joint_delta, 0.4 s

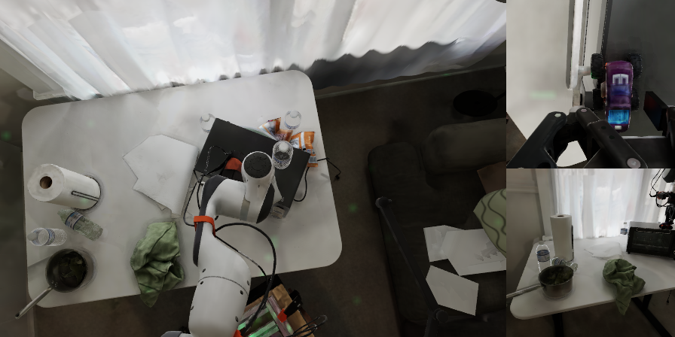R joints -30 10 -15 -116 2 125 94, 417 -402 249, -3 1 -100, 67 -74 -3, 57. Camera 261 -321 1553, 17 -7 -98, -52 -85 -2

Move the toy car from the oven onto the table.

R502493502481502528498460
